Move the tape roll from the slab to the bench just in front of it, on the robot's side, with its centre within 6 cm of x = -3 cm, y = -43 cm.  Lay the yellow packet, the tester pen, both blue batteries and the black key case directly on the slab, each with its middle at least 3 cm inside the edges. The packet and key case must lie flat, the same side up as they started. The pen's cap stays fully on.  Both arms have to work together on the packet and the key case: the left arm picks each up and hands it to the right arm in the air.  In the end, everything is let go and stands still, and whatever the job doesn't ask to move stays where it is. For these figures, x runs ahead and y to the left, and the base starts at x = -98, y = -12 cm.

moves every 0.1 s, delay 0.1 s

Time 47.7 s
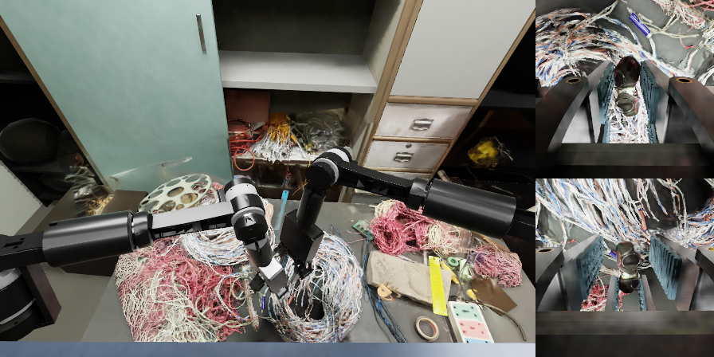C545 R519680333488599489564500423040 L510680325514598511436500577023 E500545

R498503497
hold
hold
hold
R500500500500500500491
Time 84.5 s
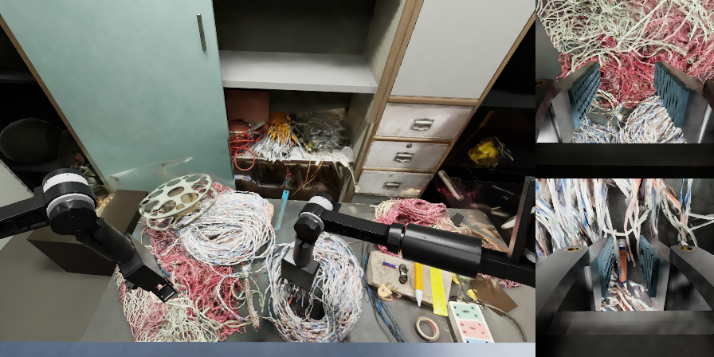C545 R527708331500600500585500448021 L443668321513598511436500577049 E500545

R500504500
R500505500
R500503500500500500491
R499501499500500500491
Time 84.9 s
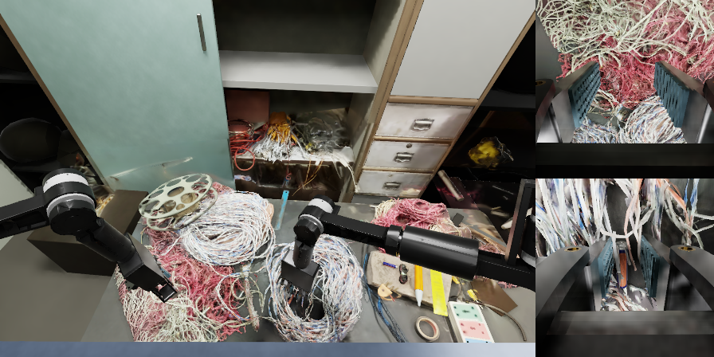C545 R527710331500600501585500448020 L443668321513598511436500577049 E500545

R500500499500500500487
R501500500500500500491
R500500500500500500492
R500500500500500500495
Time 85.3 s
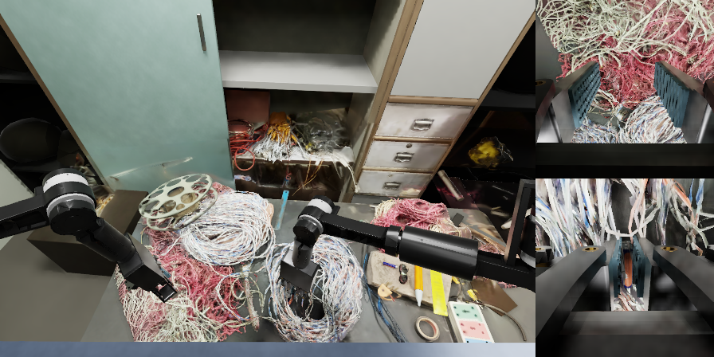C545 R527710331500600501585501448009 L443668321513598511436500577049 E500545

R500500499500500500495
R500495500
R501490501
R500488501
R500488501
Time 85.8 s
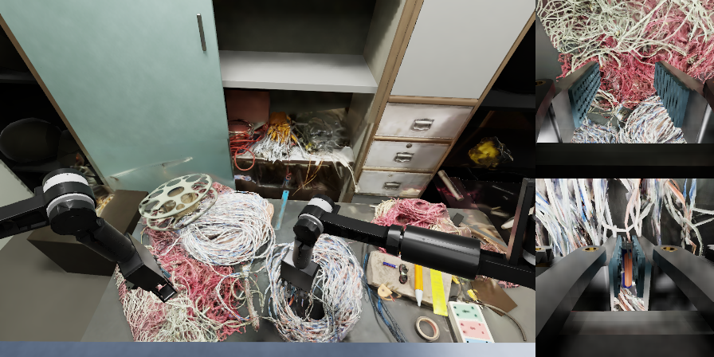C545 R527707330500600500585500448009 L443668321513598511436500577049 E500545

R500488500
R500488501
R500487501
R500487500
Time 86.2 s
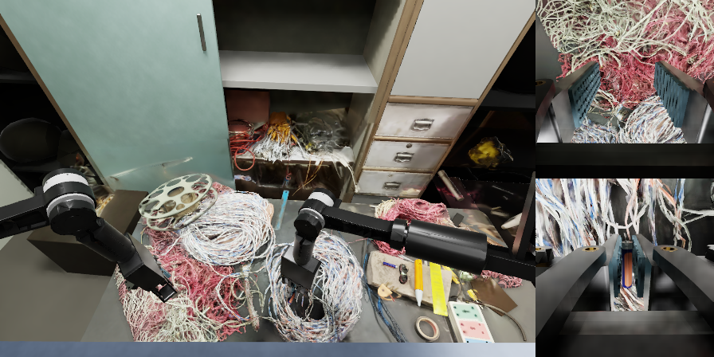C545 R527703330500600500585500448009 L443668321513598511436500577049 E500545

R500488500
R500488501
R500488501
R500488501
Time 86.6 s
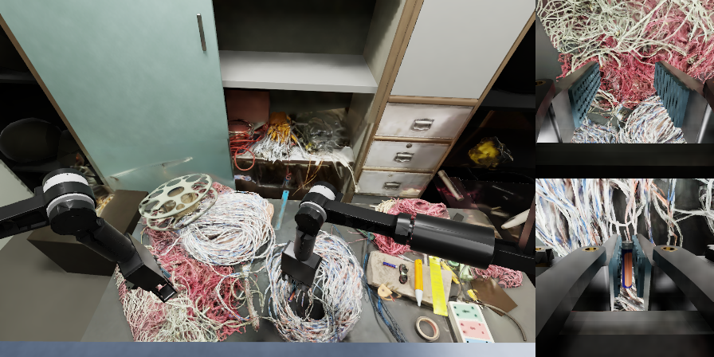C545 R527698330500600500585500448009 L443668321513598511436500577049 E500545

R500493501
R500498501
hold
hold
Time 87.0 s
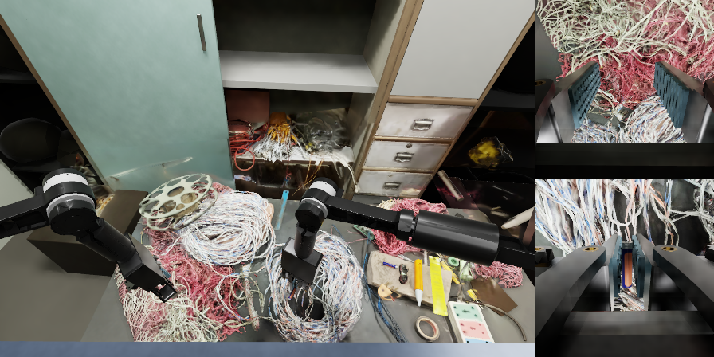C545 R527695331500600500585500448009 L443668321513598511436500577049 E500545

R504500502500503500492
R520502508500510499492
R540504516500519498492
R557505521500527498492
R570504523501533498492
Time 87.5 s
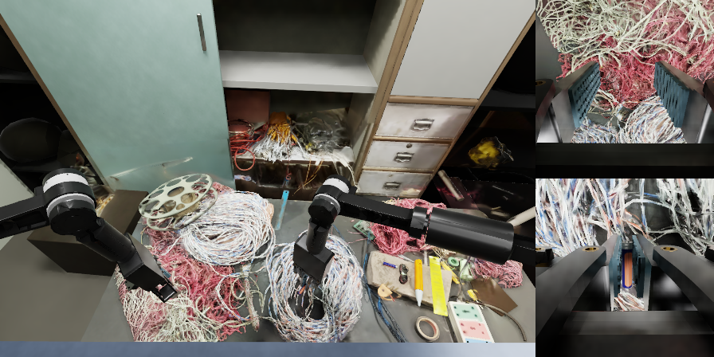C545 R539696335502600500572499431009 L443668321513598511436500577049 E500545

R582502523501539498492
R586500519501540498492
R588497514502541497492
R582494508502539498492
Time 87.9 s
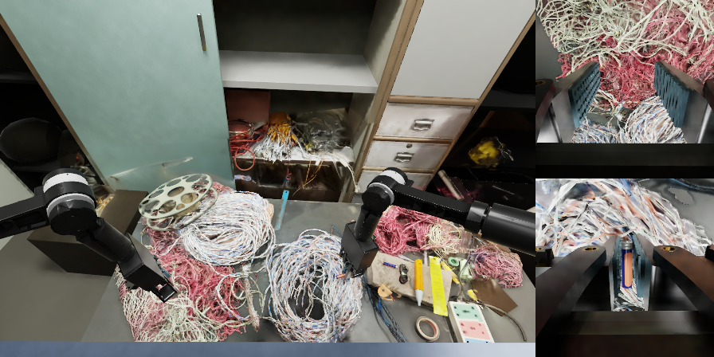C545 R573697343505600500521498402009 L443668321513598511436500577049 E500545

R575493504502535499492
R563493501502530498492
R546494499502523499492
R528496499501513500492
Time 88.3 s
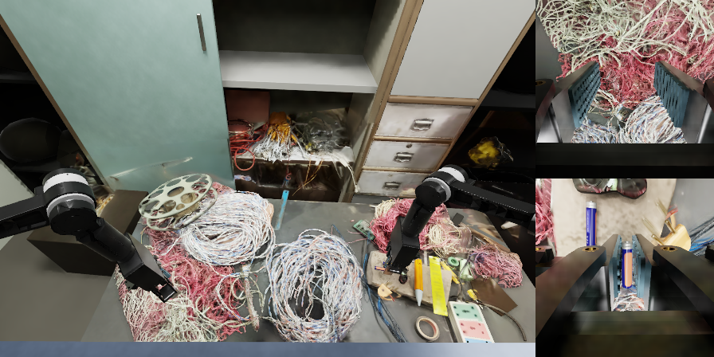C545 R602694344508600500471502404009 L443668321513598511436500577049 E500545

R512498500500505500492
R502500500
hold
hold
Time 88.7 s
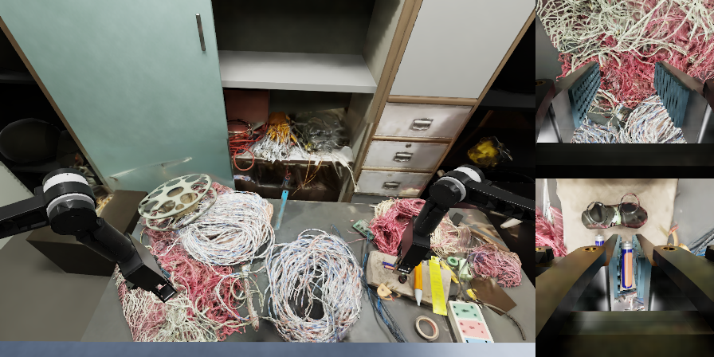C545 R607693344508600499463502407009 L443668321513598511436500577049 E500545

hold
R498504502
R497509504
R497511503
R498511502
R499506501
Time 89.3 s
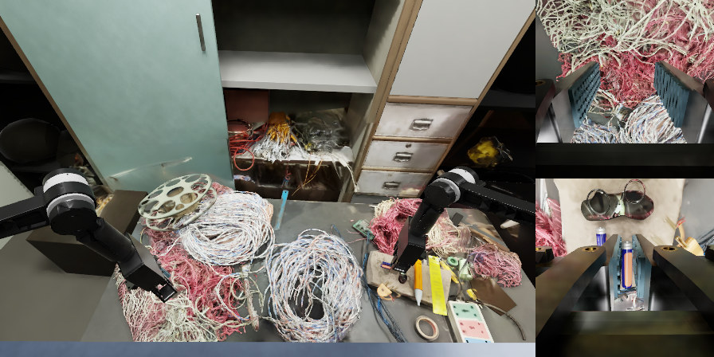C545 R605696346507600500463503407009 L443668321513598511436500577049 E500545

R499506500
R500508500
R500507500
R500505500
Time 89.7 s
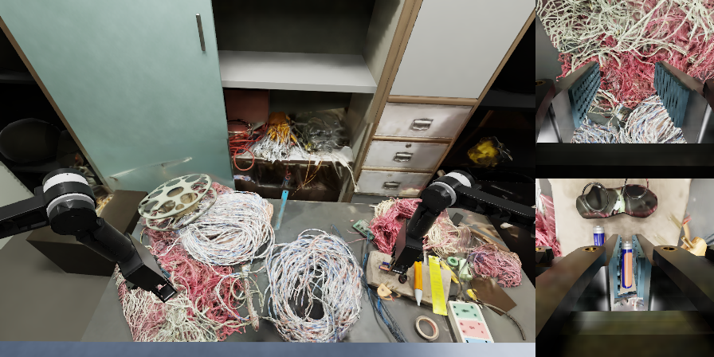C545 R605699346507600500463503407009 L443668321513598511436500577049 E500545

R500504500
R500504500
R500502500500500499514
R500500500500500499512
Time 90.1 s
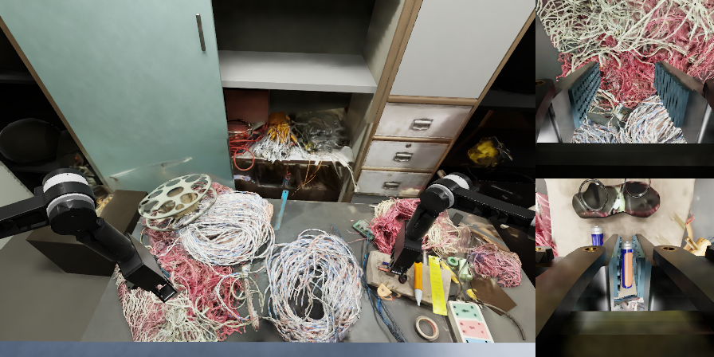C545 R605701346507600500463503407009 L443668321513598511436500577049 E500545

R500500500500499500510
R500499500
R500495500
R500490500
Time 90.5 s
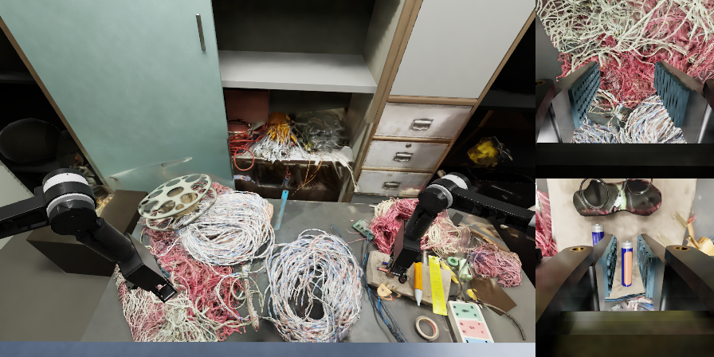C545 R605701346508600500464503407018 L443668321513598511436500577049 E500545

R500489499
R501489500
R501489500500500500532
R500488501500500500532
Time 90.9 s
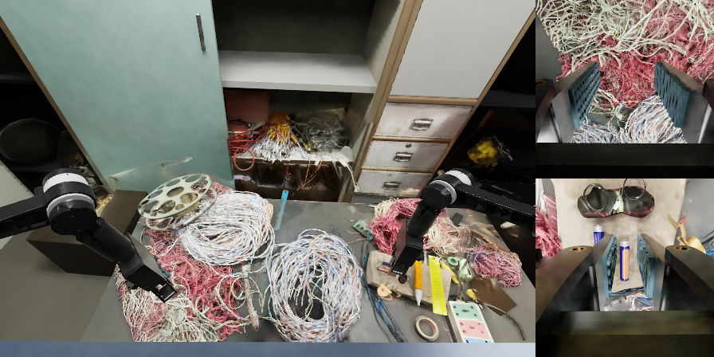C545 R605697345508600500464503407022 L443668321513598511436500577049 E500545

R500493501500500500523
R500498500500500500506
hold
hold
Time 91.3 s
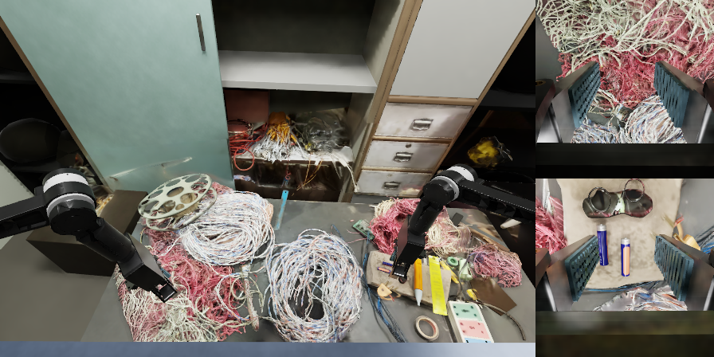C545 R605694345508600500464503407048 L443668321513598511436500577049 E500545

hold
R509473500
R522425495
R522418491
R512458496
R504491500
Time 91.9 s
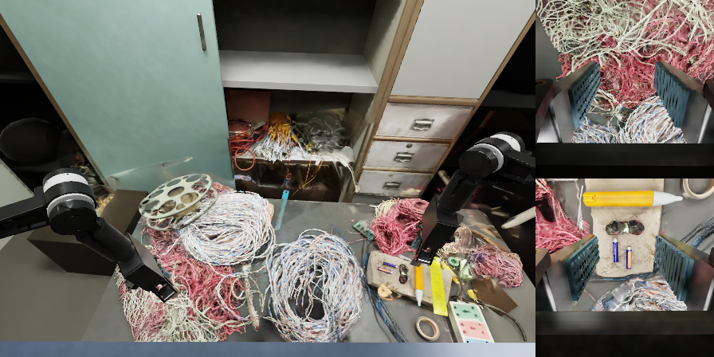C545 R612670343508600500463503407048 L443668321513598511436500577049 E500545

hold
hold
hold
hold
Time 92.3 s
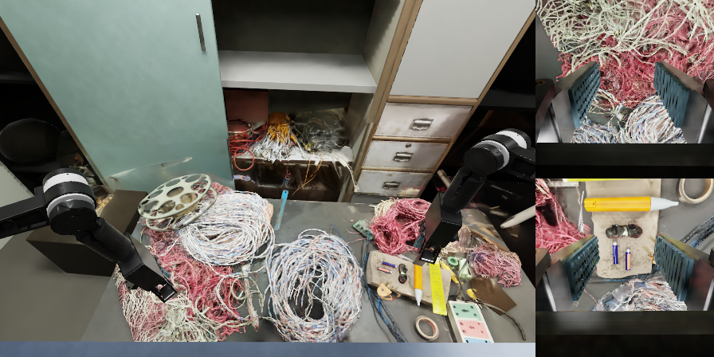C545 R612669343508600500463503407048 L443668321513598511436500577049 E500545

hold
hold
hold
hold
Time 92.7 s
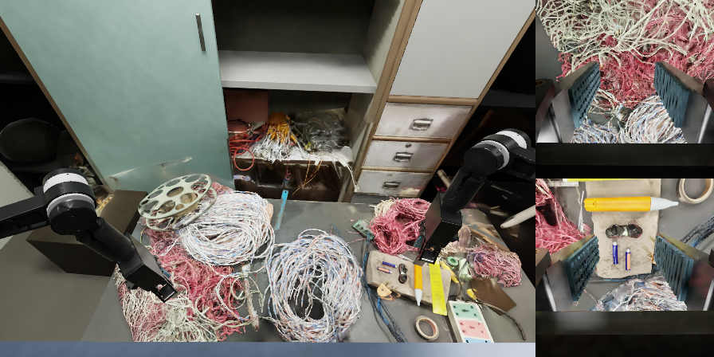C545 R612669343508600500463503407048 L443668321513598511436500577049 E500545

hold
hold
hold
hold
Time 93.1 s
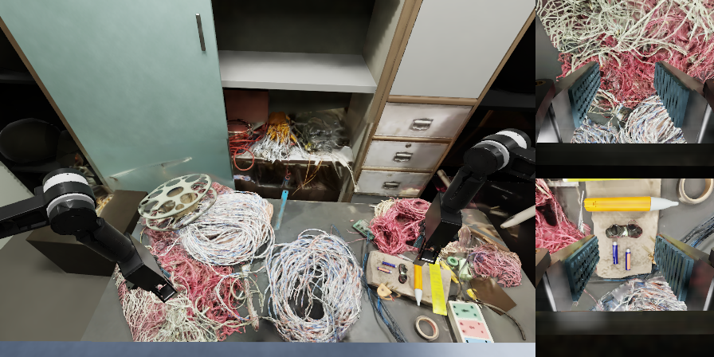C545 R612669343508600500463503407048 L443668321513598511436500577049 E500545

done
